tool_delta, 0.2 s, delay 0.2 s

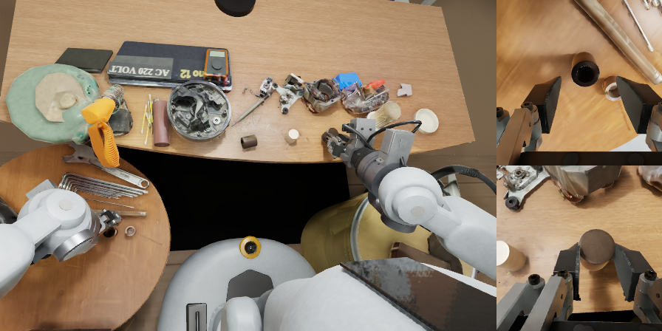R 352 656 271, -4 76 65, 100 4 1, 30. L -187 805 34, 4 100 0, 73 -3 68, 54. Camera 705, 19 95 26, 98 -20 0

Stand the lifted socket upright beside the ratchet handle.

R515489479515495519488 L483521451483505518501
